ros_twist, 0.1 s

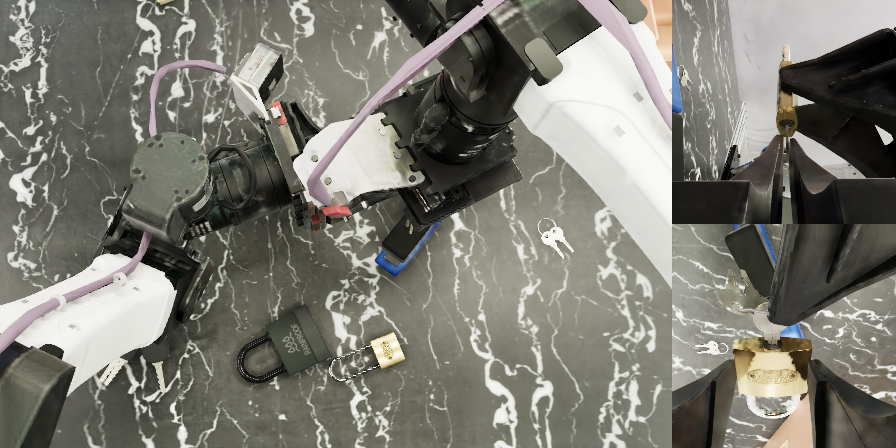R 348 -103 148, -11 24 -96, 91 41 -1, 47. L 346 -60 139, 27 -96 -2, 3 -2 100, 1. Camera 160 10 750, 24 -3 -97, -10 -100 1

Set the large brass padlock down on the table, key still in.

right_twist: {linear: {x: -0.003, y: 0.001, z: 0.000}, angular: {x: 0.00, y: 0.00, z: 0.00}}
right_gripper: {position: 0.000}
left_twist: {linear: {x: -0.004, y: -0.003, z: 0.000}, angular: {x: 0.00, y: 0.00, z: 0.00}}
left_gripper: {position: 0.000}
